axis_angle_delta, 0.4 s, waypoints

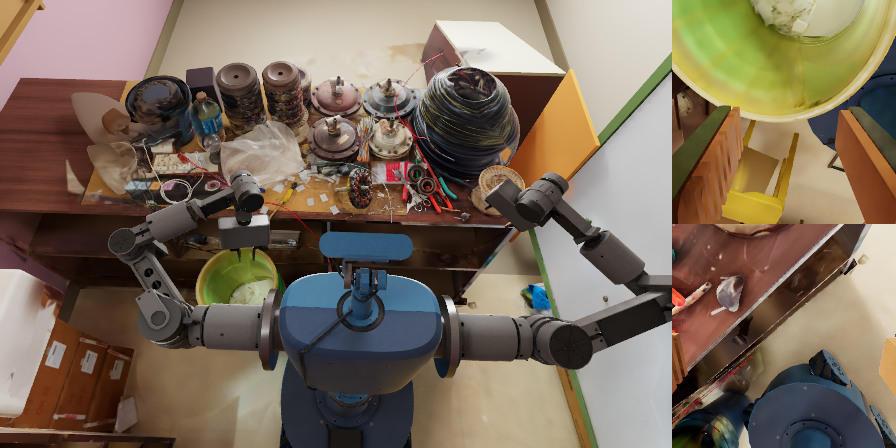R 385 -409 143, 28 2 -96, -65 -74 -20, 68. L 271 329 38, -31 10 -95, 23 -96 -18, 32. Camera -191 41 1131, 47 2 -88, 4 -100 0

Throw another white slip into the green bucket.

right position: 0.0 0.0 0.0; rotation: -0.21 0.76 0.61 0.1
left position: 6.7 -4.1 -0.1; rotation: -0.52 -0.85 0.01 4.7; gripper: 3.1
